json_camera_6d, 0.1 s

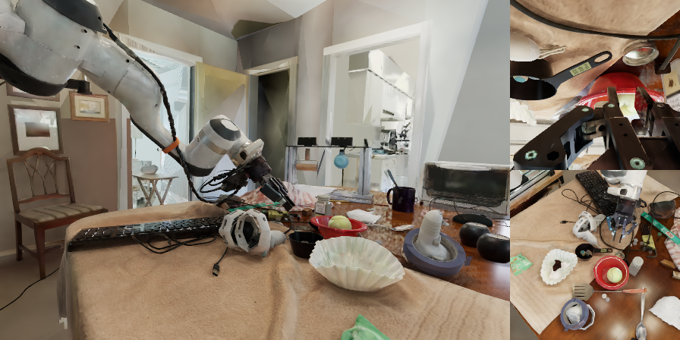R 99 103 728, 64 74 -21, 38 -8 92, 23. Camera 244, 2 -100 -9
{"arm": {"position": [0.099, 0.103, 0.728], "rotation": [-0.662, 0.670, 0.335, 0.385, -0.079, 0.920], "gripper": 0.023}}

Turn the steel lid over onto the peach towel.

{"arm": {"position": [0.102, 0.119, 0.738], "rotation": [-0.676, 0.661, 0.326, 0.378, -0.069, 0.923], "gripper": 0.024}}
